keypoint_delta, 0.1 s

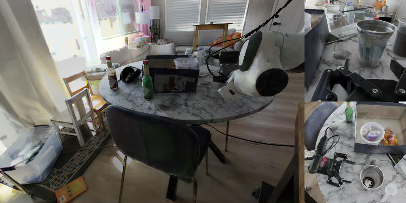R 340 255 653, 17 31 93, 98 0 -18, 88. Camera 326, -3 48 88, 100 5 0

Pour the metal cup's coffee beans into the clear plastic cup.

R506512526510501502508501492
